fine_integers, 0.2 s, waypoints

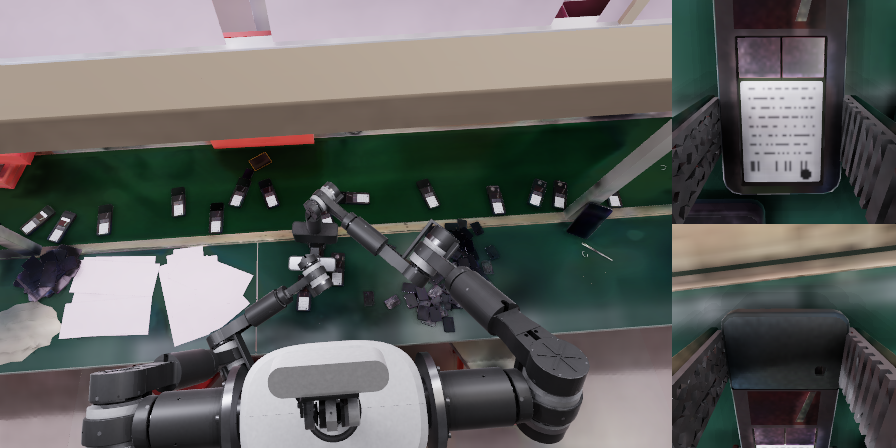R 519 34 20, 0 1 -100, -11 -99 -1, 48. L 443 42 17, 27 -3 -96, -12 -99 0, 49. Camera 14 -15 1316, 41 -2 -91, -7 -100 -1
51941,3380,2018,-31266,1753,-36,4763,44253,4239,1693,30874,-1828,4351,4863

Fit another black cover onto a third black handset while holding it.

51945,3391,1950,-31266,1753,-36,6436,44254,4239,1694,30874,-1827,4352,6523
